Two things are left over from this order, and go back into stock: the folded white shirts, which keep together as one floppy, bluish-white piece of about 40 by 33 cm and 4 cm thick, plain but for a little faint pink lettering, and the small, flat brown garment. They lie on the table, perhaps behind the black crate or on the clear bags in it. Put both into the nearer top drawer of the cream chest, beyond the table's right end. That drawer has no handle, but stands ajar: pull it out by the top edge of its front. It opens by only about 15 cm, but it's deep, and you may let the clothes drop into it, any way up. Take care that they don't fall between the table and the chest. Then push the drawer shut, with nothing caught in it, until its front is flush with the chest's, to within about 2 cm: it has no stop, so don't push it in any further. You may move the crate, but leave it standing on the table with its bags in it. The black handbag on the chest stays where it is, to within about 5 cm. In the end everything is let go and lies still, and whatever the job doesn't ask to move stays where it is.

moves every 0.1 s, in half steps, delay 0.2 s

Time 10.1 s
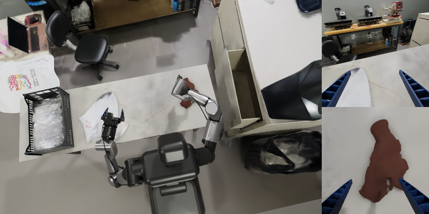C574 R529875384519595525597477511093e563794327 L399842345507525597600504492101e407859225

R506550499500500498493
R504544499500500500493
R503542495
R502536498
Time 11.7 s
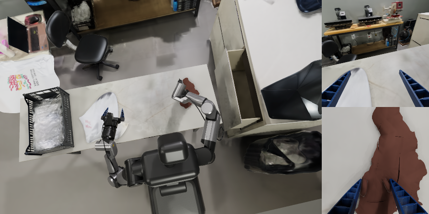C574 R530890384520595525597477510056e561798328 L399842345507525597600504492101e407859225

R497514493
R497514493
R497500493
R497484493
R501474494500498500460
R507472495500500500460
R522458501502498500476
R531442509506496501485
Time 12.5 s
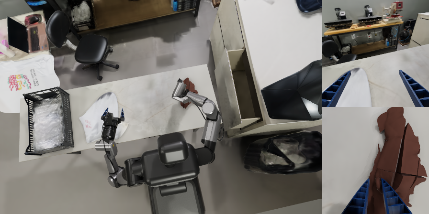C574 R530885383519595525597477510016e564795327 L399842345507525597600504492101e407859225

R545418517510496502485
R555402521510494500485e556438472
R561394522512494501490e557436466
R559394522514494501490
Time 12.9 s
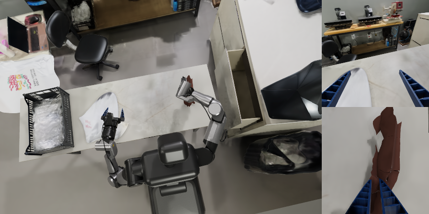C574 R539871385518594530597477512015e572788324 L399842345507525597600504492101e407859225

R559396522514494503490
R559396522512494503490
R559394522512494503490
R559394522514494503490
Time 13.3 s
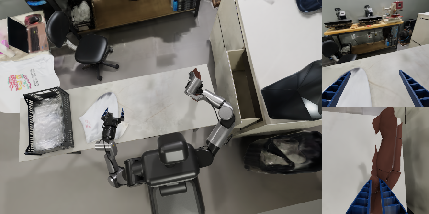C574 R551850390516591539596477515015e583778316 L399842345507525597600504492101e407859225

R561394522514496503490
R559396520514496503490
R534436512510498502490
R511476505
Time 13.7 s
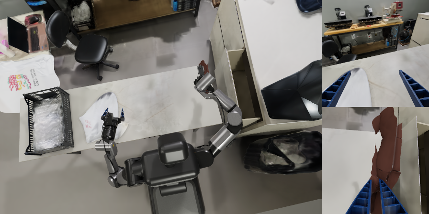C574 R563830394513588547596477518015e590774310 L399842345507525597600504492101e407859225

hold
hold
hold
hold
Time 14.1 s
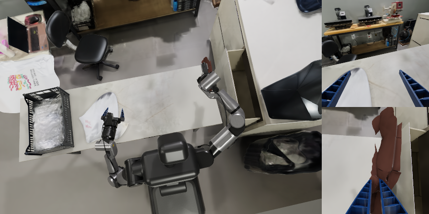C574 R565827394512587548596477517015e592773308 L399842345507525597600504492101e407859225

hold
hold
hold
R502504500498498502490e502502500
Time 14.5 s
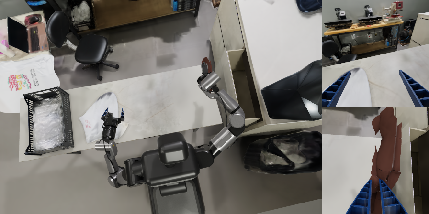C574 R565827394512587548596477517014e592773308 L399842345507525597600504492101e407859225

R508516500495498505490e506510499
R523534499492498508490e517520498
R538548496489494512490e527530492
R555558494488494516490e534536487
R569562493490496518490e537538482
